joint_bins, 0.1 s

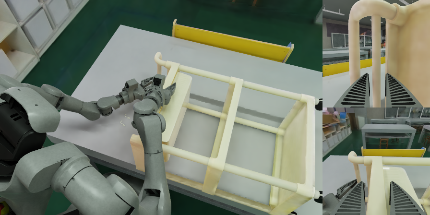R joints -40 -15 -31 -132 51 -65 -47, 569 47 340, 81 31 -49, 37 -93 1, 60. L joints 23 33 82 -48 -63 -52 8, 669 177 171, 95 -30 -4, -30 -95 -1, 38. Camera -20 -412 1243, 43 36 -83, 64 -77 0

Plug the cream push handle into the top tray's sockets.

128 128 128 128 128 127 127 137 128 128 128 128 128 128 128 90
